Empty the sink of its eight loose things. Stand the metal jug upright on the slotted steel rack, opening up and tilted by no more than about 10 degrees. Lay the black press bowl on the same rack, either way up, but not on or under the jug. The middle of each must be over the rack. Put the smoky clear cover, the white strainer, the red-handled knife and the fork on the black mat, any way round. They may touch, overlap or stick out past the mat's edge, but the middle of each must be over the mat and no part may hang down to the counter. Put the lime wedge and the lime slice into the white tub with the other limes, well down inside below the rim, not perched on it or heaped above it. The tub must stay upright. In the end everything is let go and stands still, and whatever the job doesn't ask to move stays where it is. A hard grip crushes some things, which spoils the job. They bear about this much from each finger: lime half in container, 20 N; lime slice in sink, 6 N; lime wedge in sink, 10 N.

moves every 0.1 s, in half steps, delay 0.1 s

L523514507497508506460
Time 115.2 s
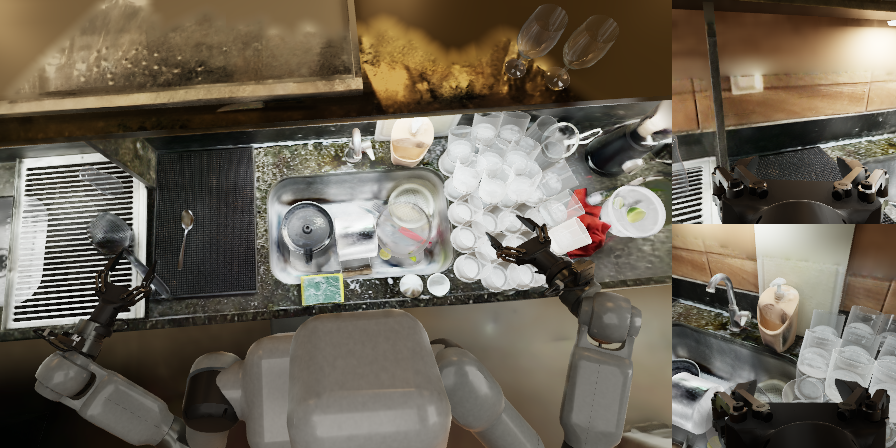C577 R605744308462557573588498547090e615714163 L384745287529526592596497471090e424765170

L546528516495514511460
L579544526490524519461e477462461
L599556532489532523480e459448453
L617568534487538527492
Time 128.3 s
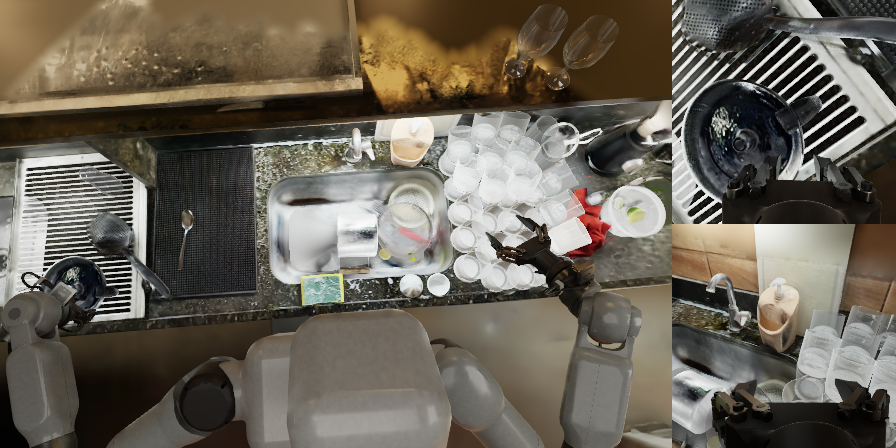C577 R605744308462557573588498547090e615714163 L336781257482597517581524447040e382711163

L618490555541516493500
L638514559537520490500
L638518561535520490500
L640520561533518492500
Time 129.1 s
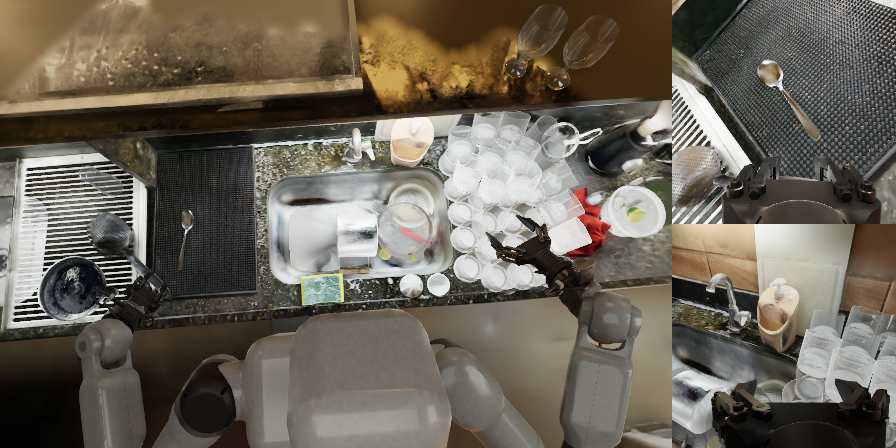C577 R605744308462557573588498547090e615714163 L384786279501580560572541444040e403726149

L640516557518522484500
L638516555516524482500e497542524
L640514555513526479500e486544537
L638514555510528481500
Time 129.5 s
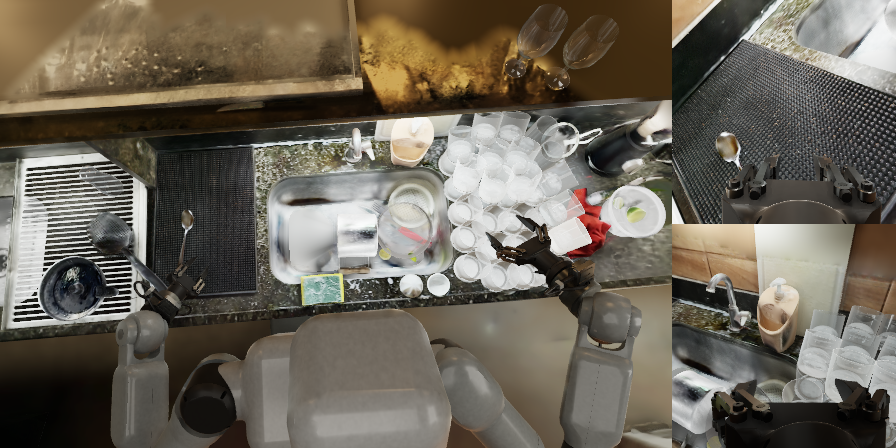C577 R605744308462557573588498547090e615714163 L411789290520572567568539438040e403733152

L638514555510530483500
L637518553510530485500
L637520553512532487500
L635524549515536492500
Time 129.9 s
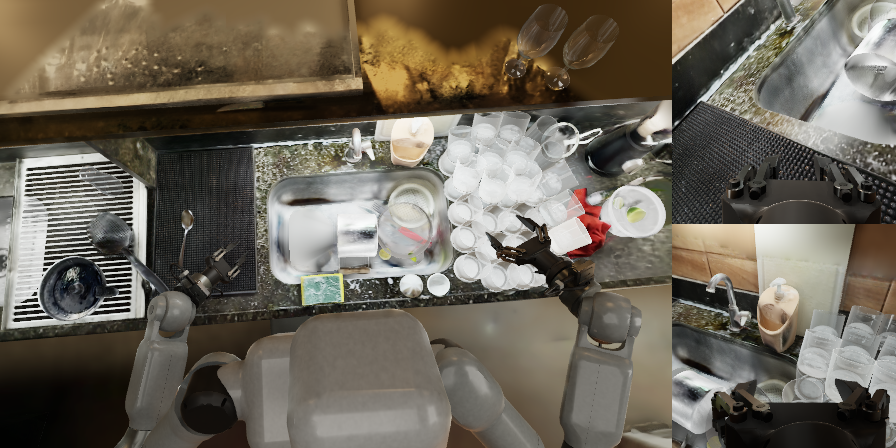C577 R605744308462557573588498547090e615714163 L442793302544562565556538426040e395742167

L633528548516538498500
L633534548518538502500
L635534551522542505500e512572602
L631538548521544507500
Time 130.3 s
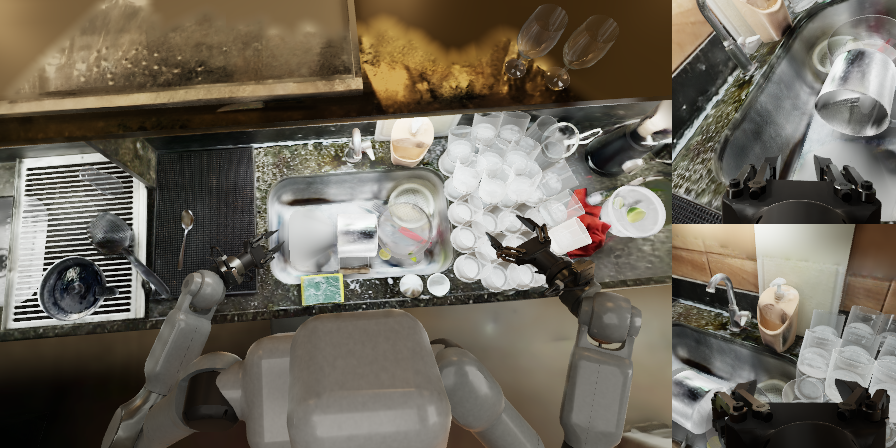C577 R605744308462557573588498547090e615714163 L469800312561554558533549419040e393753186

L629540548521544509500
L610540543517540508500
L594538540513536508500
L564534534507522505500
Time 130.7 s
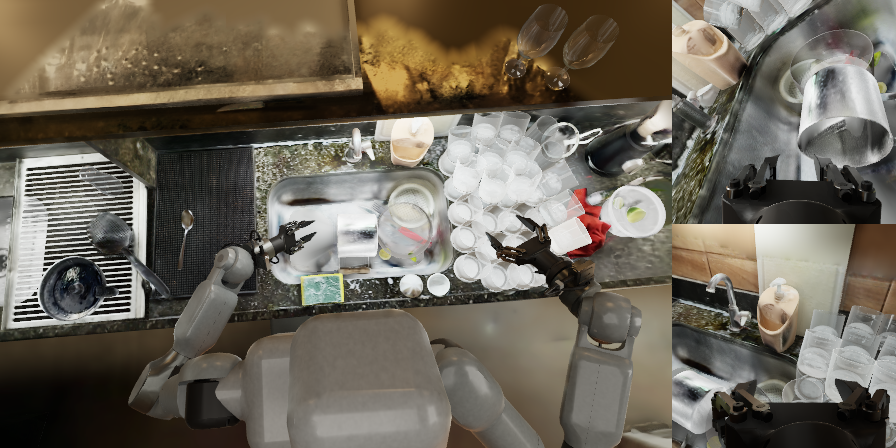C577 R605744308462557573588498547090e615714163 L489806319572552547509560420040e398764203

L549528528504512502500
L525516513
L509502505
Le508506497
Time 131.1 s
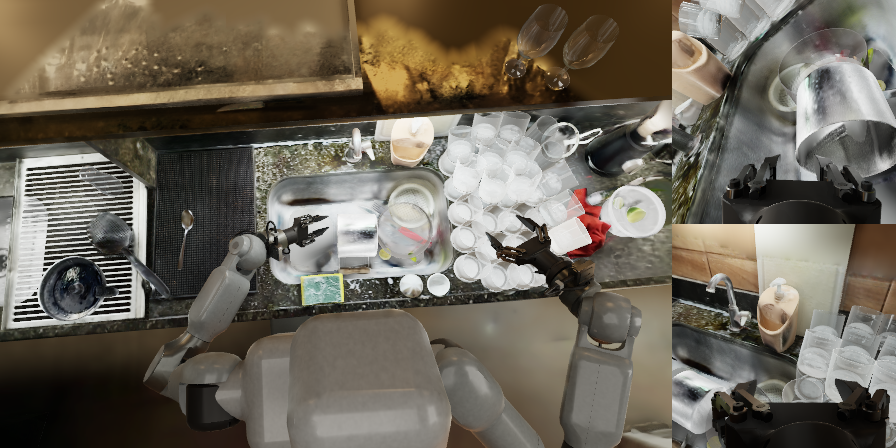C577 R605744308462557573588498547090e615714163 L497811323574552543502562421040e402769212

Le508506497
hold
hold
hold
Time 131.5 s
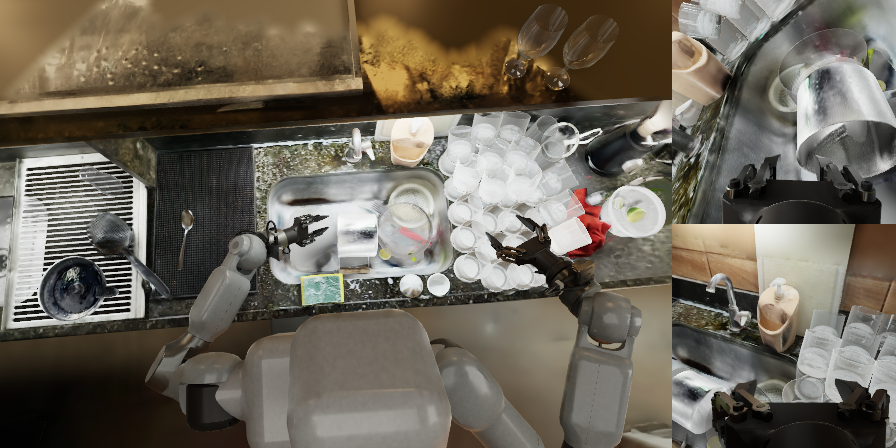C577 R605744308462557573588498547090e615714163 L497811323574552543502562422040e404770212

L525518513500496502500
L551536524499492506500
L565540526499492506500
L559538527500494504500
L542528521
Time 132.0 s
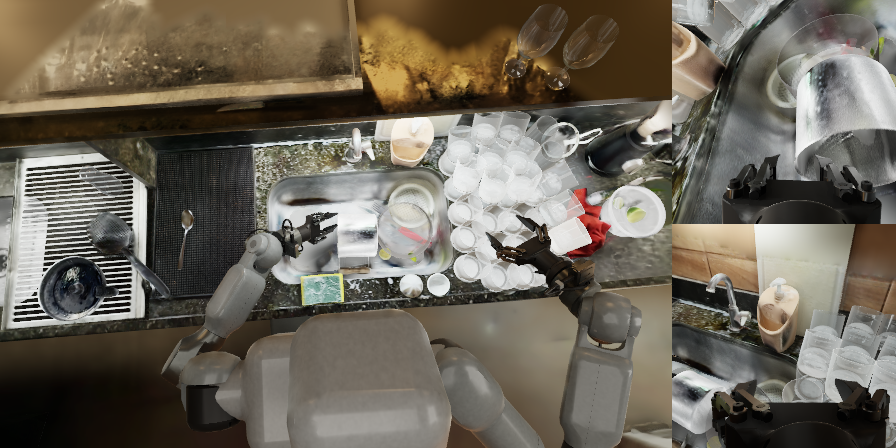C577 R605744308462557573588498547090e615714163 L508818329569555546503562422040e412774216

L526520515
L511510509
L505502505
hold
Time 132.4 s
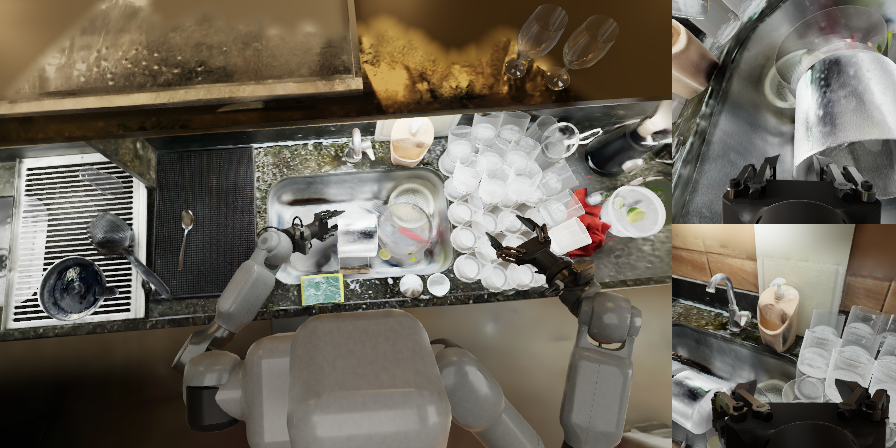C577 R605744308462557573588498547090e615714163 L511821330569555546504562421040e416776218

hold
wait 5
L500500500500500502461
L500500500500500502461
L502498500500500500472
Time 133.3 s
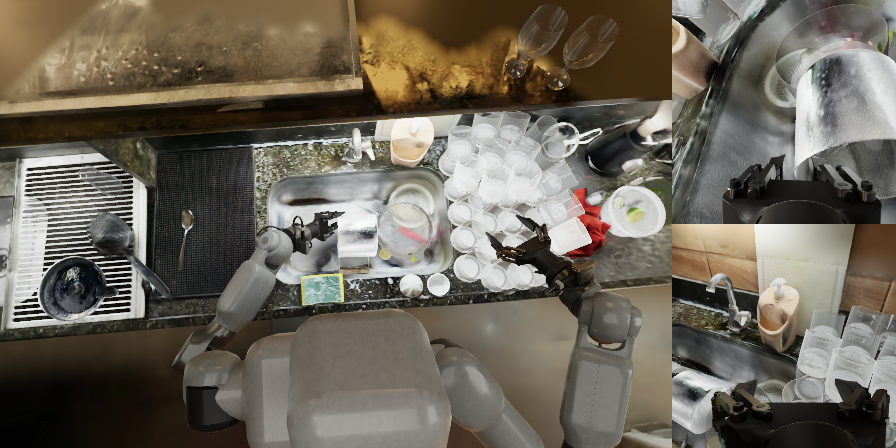C577 R605744308462557573588498547090e615714163 L511821331569556546503562421008e416776219

L500498500500500500492
hold
hold
hold
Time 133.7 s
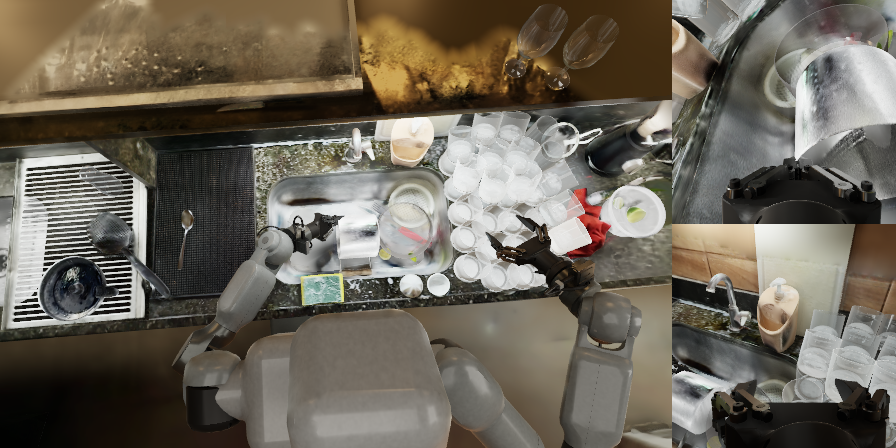C577 R605744308462557573588498547090e615714163 L511821330569556546503562421003e416776219

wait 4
L500478500
L500456500
L484430512502498498498
L467420522502496496498
L453428525500494496498
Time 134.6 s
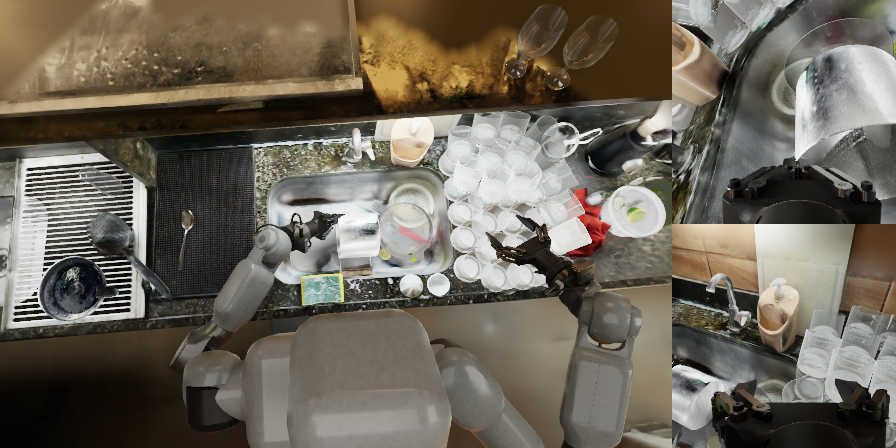C577 R605744308462557573588498547090e615714163 L509810331569555547505561421003e414775219

L449440520501494494498
L466468512
L485490504
hold
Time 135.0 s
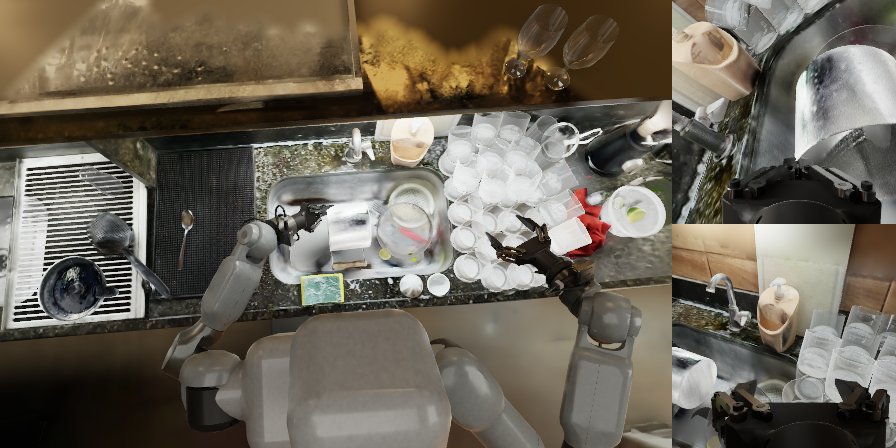C577 R605744308462557573588498547090e615714163 L502802334569553549509561421003e410773220

hold
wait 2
L471484511500498502498
L441468521
L404442527502490502498
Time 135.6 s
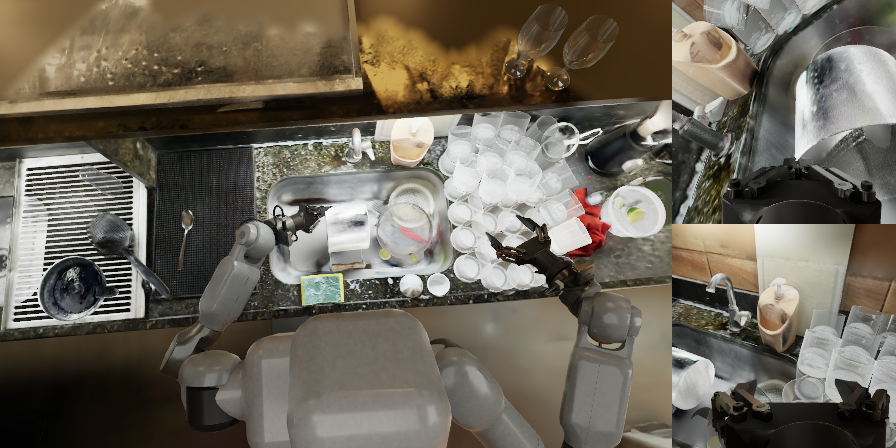C577 R605744308462557573588498547090e615714163 L499801334569554548508560420003e408772219

L389428519502488502498
L382422506502488502498
L381422500502488504498
L378424495503488506498e453464468
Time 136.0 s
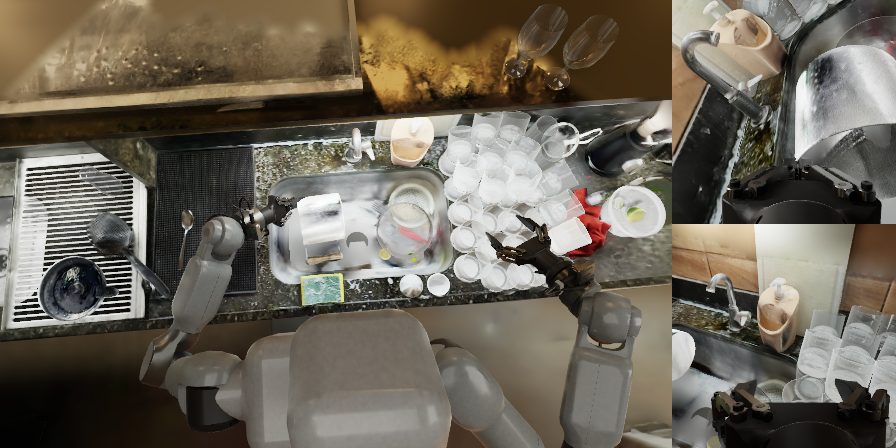C577 R605744308462557573588498547090e615714163 L474786336564555553514560421003e397765216

L378422493503488508498e457464469
L378424491503490512498
L376426493504492517498
L372432493503494525498
